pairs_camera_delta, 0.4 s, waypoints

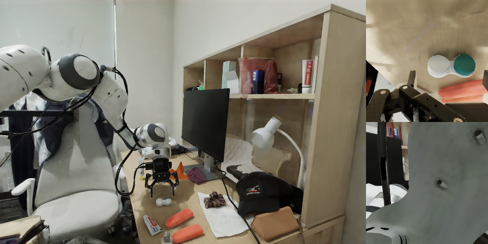R -88 328 776, 9 88 -47, 98 0 19, 88. Camera 461, 2 -99 -13

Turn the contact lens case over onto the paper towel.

position x=+3 y=+15 z=+5 rotation rx=+0.8 ry=+0.3 rz=+0.2 grip=-1
